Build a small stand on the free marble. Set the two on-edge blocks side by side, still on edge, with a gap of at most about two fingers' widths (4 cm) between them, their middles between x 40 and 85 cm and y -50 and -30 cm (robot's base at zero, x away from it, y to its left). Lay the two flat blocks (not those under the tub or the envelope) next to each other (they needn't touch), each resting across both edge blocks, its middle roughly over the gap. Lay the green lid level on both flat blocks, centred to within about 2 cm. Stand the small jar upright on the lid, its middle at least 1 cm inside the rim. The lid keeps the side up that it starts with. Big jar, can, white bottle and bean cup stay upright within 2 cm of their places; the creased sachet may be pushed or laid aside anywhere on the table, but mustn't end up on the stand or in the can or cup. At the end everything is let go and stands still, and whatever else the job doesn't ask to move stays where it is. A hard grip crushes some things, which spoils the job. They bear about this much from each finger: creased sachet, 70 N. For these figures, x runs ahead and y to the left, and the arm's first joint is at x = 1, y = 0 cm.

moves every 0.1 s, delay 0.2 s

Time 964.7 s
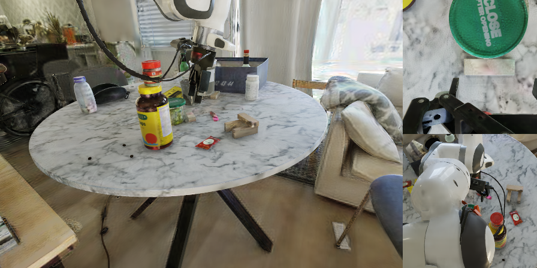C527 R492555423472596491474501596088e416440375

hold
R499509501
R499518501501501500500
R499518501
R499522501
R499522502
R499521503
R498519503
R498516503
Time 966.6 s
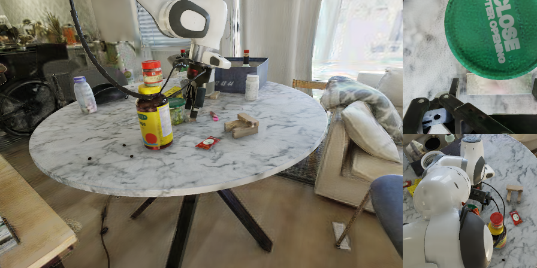C527 R488567421471595491476501597088e416442376

R502505503
R502504502
R502502501
R502500500
R502499500
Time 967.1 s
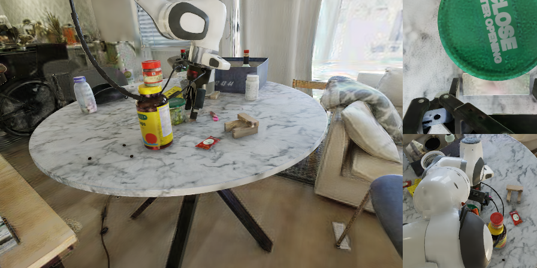C527 R488568422472596492475501597088e416443376

R502499500
R502499500
R502499501
hold
hold
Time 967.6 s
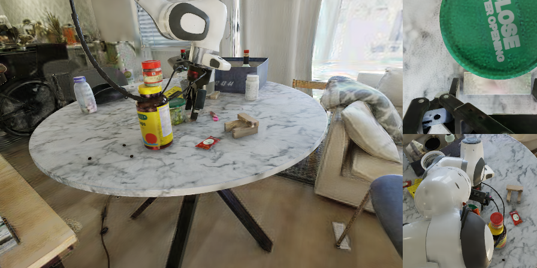C527 R488568421472596492475500597088e416443376

hold
hold
hold
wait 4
R499500499499500500460
R499500499499500500460
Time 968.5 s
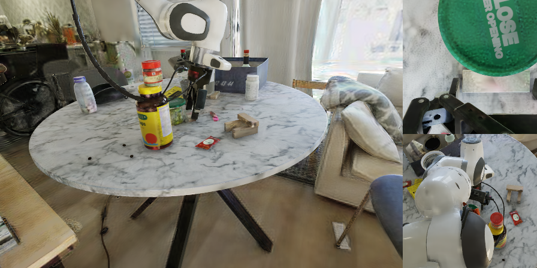C527 R489568422472596493474500597088e417443376

R499500499499500500460
R499500499499500500460
R505488495499500500460
R512476492499500500460
R522472482499499500490
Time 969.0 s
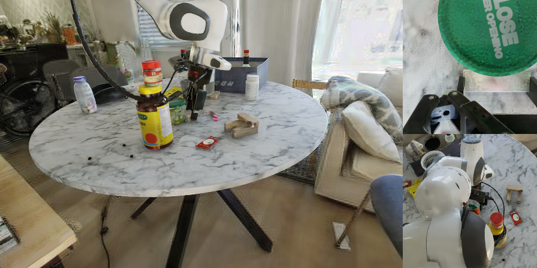C527 R488568422472596492474500597076e417443375

R529472472500497500490
R532475464500496500490
R524482469499497499490
R524486468499496499490
R524488467498495499490
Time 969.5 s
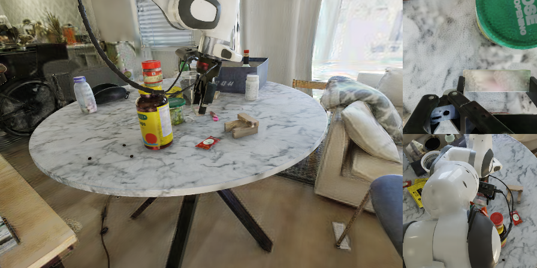C527 R497561415471596493473499596076e419443373

R527488464498495499490
R523491470498496499490
R526493469499496499490
R528495467499495499490
R531495464498495499490
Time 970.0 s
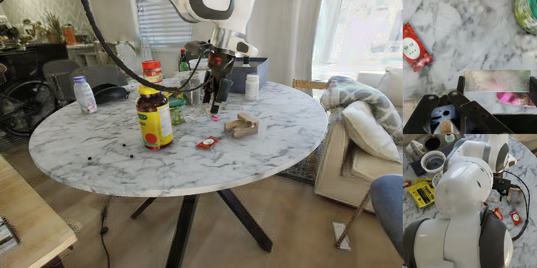C527 R505557404472596492470499596076e422444368

R526496470498496499490
R525500473498496499490
R523503477498496499490
R523505479498496499490
R521506481498496499490
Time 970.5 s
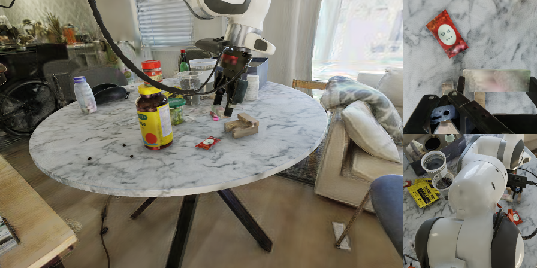C527 R513555394472596492467498595076e426447364

R518504484498497499490
R514506489498497499490
R512507493498498499490
R510508495498498499490
R509509496498498499490
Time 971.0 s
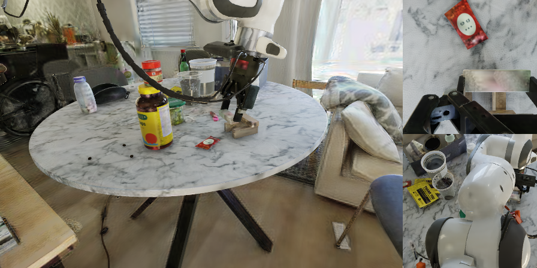C527 R518558389472596492465498594075e429452363

R508509496498498499490
R508509496498498499490
R508506496
R507503496
R506500495
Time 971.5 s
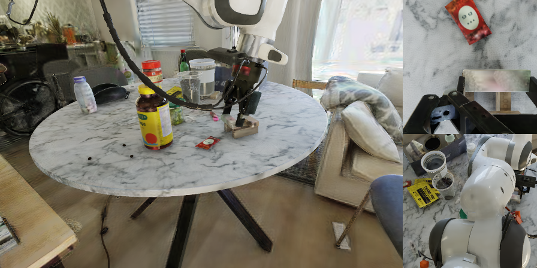C527 R520561389472596491465499594075e430455363

R506499495
R505499495
R505499495
R504499496
R502499497
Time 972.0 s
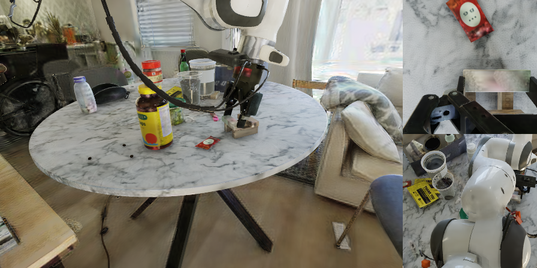C527 R521562388472596490464499593075e431457363

hold
hold
hold
hold
R500500501500500500514
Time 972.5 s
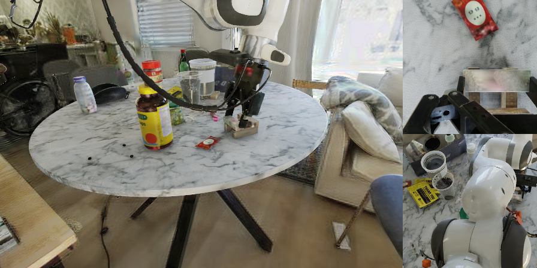C527 R521562387473596489463500593075e431457363

R500500501500500500513
R500500501500500500513
R500500501500500500507
hold
hold
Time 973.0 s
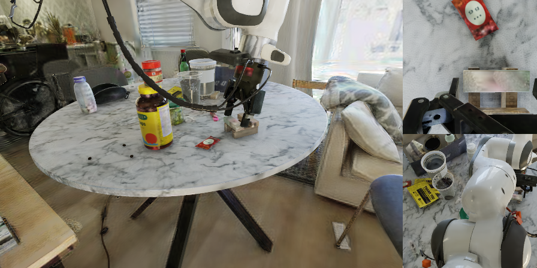C527 R521562387473596489463500593089e431457363

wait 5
R501487502500501500500
R502475503500502500500
R499469510500510498500
R496467515501517496500
R490473518501524496500
R483481522502527496500
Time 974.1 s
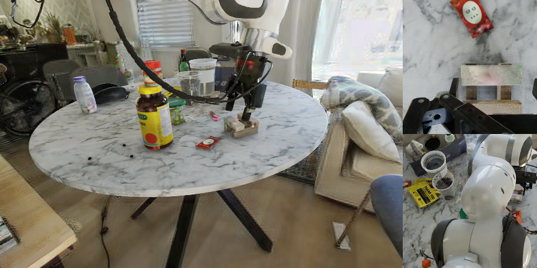C527 R523557389474596490466501594088e431456363

R480488522502529495500
R479493521502530495500
R477494519501531494500
R475493517501531494500
R472493515501531494500
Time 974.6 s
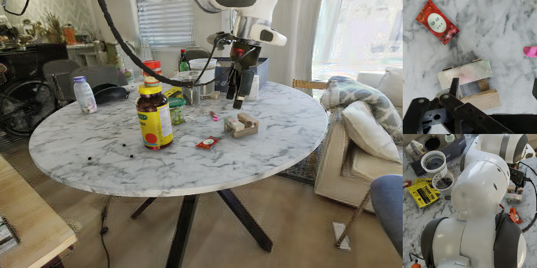C527 R521552398477597497494502600088e427449365

R469492513501531494500
R466492510501531494500
R464492507501531495500
R461492505500531495500
R459492503500532494500
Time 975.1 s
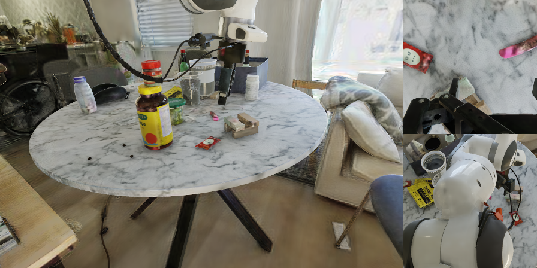C527 R515551405485599502526502597088e419440368

R456492500500532494500
R453492499500531494500
R451493496499531495500
R450493494499531495500
R449495492499531495500
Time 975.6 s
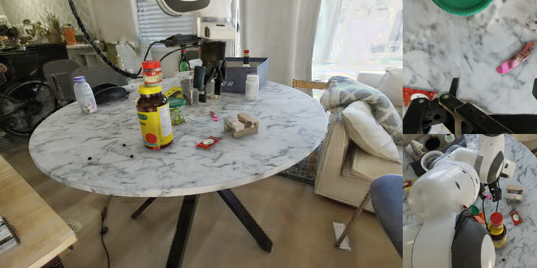C527 R505551408492600502556503583088e409430371

R451497491499528495500
R458497490499523496500
R465501488500517497500
R472504486500513498500
R476505485500510498500
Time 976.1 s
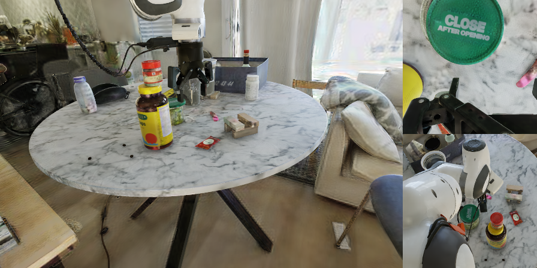C527 R492551410498600500578502563088e399422372

R480505486500508498500
R482504488501507498500
R482503490501507498500
R483502491501507498500
R483502491501507498500
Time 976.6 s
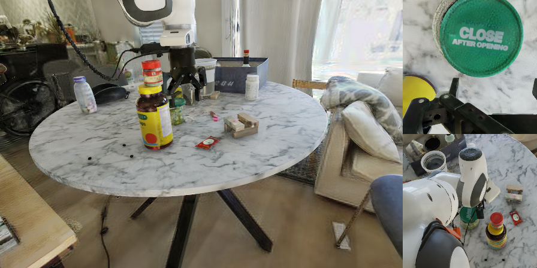C527 R487554408498600499582502557088e397421372

R484500492501506498500
R486498492502505498500
R488496492502505499500
R489495492502505499500
R490495493502505499500
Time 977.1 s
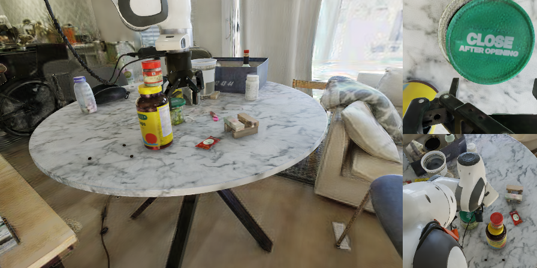C527 R485556407499600498583502556088e396421373

R490495493502505499500
R490496493501504499500
R490498494
R492501495
R496502497
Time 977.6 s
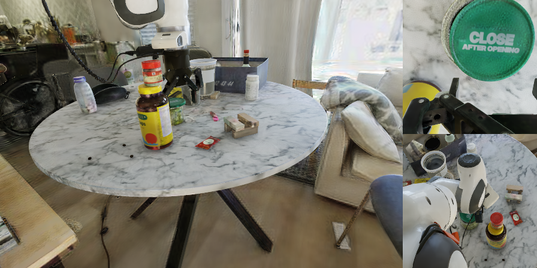C527 R484555406500600499585500553088e395419371

R499503499
R502502500
R503501501
R503501501
R503501501
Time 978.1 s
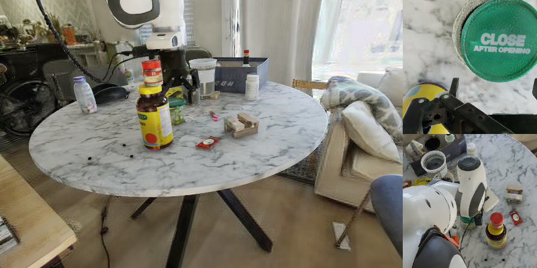C527 R481555405500600500585500552088e394418370

R503501501
R503501501
R503501501
R503501501
R503501501
R502502500
R502502500
R501502499
R501502499
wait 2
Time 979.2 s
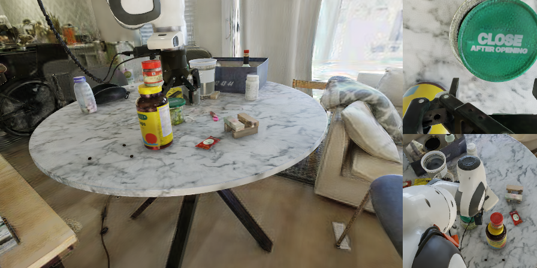C527 R482555405501600499585500552088e394418371

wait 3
R495500507
R491501514
R488501519
R487501520
R488501517
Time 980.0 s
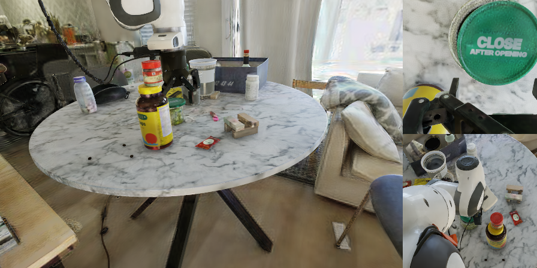C527 R481555407501600499585500553088e394418371

R492501512
R494501509
R494501508
R494501509
R493501510
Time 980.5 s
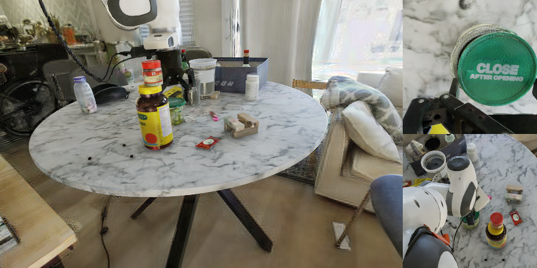C527 R478555412501600499585500553088e392418373

R493501510
R494501508
R496501506
R497501503
R498501502
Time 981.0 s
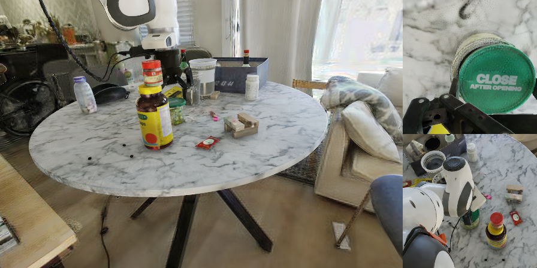C527 R476555415501600499585500553088e391419374

R498501502
R498501502
R498501502
hold
hold
hold
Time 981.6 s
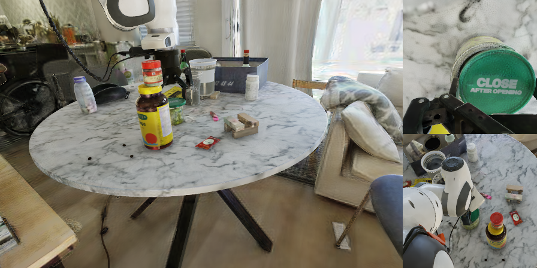C527 R476556416501600499585500552088e391419374

hold
hold
hold
hold
hold
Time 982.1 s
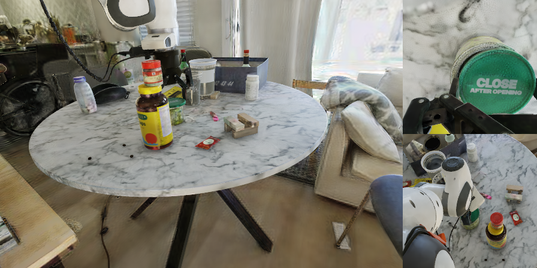C527 R476556416501600499585500552088e391419374

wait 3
R500499500500500501460
R500499500500500500460
R500499499501500500460
R499501499500500500460
R499501499500500500460
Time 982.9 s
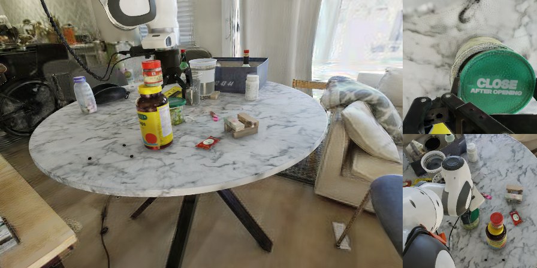C527 R476555416500600499585500552086e392419374

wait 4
R504488497
R508475495
R522475488501502500490
R532476483501504500490
R540482478501504500490
R532489483
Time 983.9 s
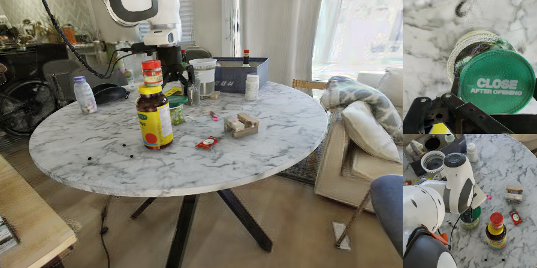C527 R479552414500600499586500551086e392418373

R534495484500501501490
R537501485500501501490
R543505484500502501490
R536505488
R538506489501502501490
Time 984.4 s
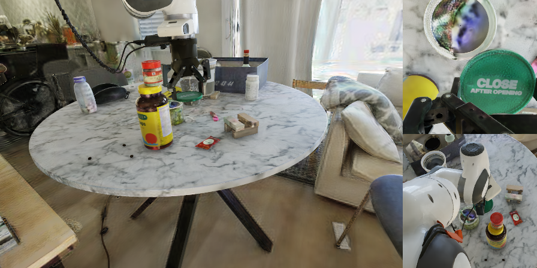C527 R491549406500600499589500546086e397419370

R540506490501502500490
R545505489501502500490
R536504492
R538505491502501501490
R540505491502502501490
